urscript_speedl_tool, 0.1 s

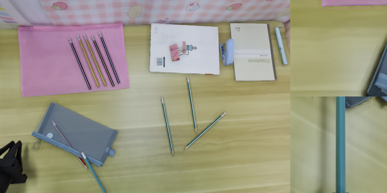R -60 566 -192, -16 82 55, 83 -19 52, 6. L -313 555 -37, -4 65 76, 100 0 4, 14. Camera 624, 6 98 18, 100 -6 0

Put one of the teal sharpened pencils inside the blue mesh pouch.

speedl(in_tool([0.012, 0.030, 0.011, -0.06, -0.01, 0.10]), a=5) # right
rq_move(253) # right
speedl(in_tool([0.000, 0.000, 0.000, 0.00, 0.00, 0.00]), a=5) # left
rq_move(219) # left
